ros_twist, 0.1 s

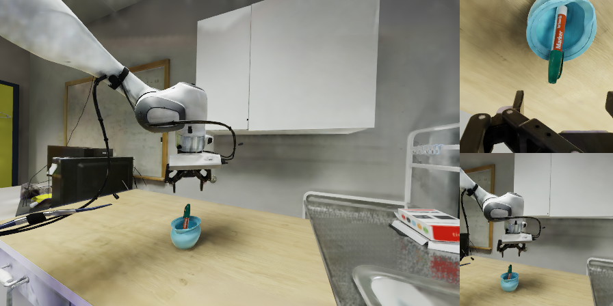R 469 -195 180, 32 25 -92, -65 76 -2, 88. Camera 28 -517 325, 93 36 -1, 36 -93 3

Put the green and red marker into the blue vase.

twist: {linear: {x: -0.004, y: -0.002, z: -0.002}, angular: {x: 0.00, y: 0.03, z: 0.00}}
gripper: {position: 0.088}
